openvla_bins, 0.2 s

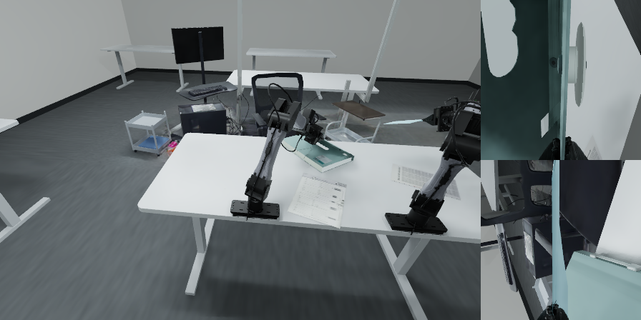R 820 -178 1028, -19 -13 97, 7 99 14, 1. L 447 -117 1269, 77 23 60, 46 -85 -25, 3. Camera 715, 0 -83 -55

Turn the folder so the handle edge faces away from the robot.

128 128 128 128 128 128 0 123 132 127 135 102 106 0
